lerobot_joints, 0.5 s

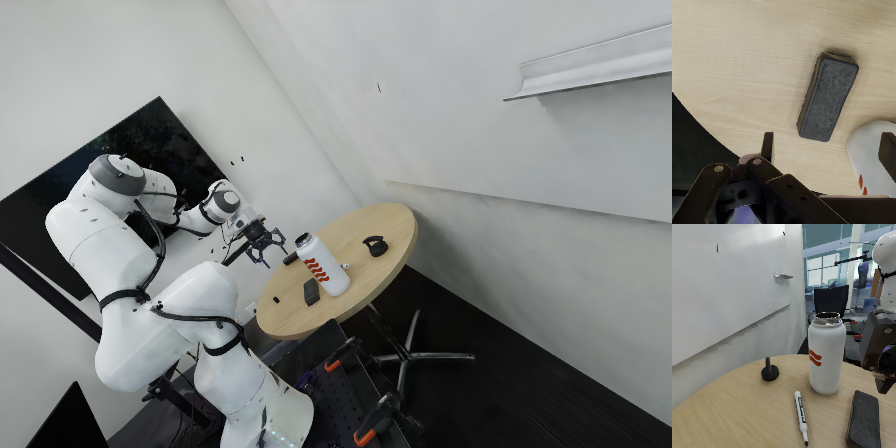R joints 107 28 -35 -107 14 118 155, 158 555 171, 0 -21 -98, 100 1 0, 76. Camera 263 -591 566, 12 93 -34, 78 -30 -55
{"j1.pos": 106.5, "j2.pos": 28.0, "j3.pos": -34.6, "j4.pos": -107.2, "j5.pos": 14.2, "j6.pos": 118.4, "j7.pos": 155.1, "grip.pos": 87}

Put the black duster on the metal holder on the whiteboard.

{"j1.pos": 106.2, "j2.pos": 38.0, "j3.pos": -37.0, "j4.pos": -105.2, "j5.pos": 22.4, "j6.pos": 119.5, "j7.pos": 154.9, "grip.pos": 87}
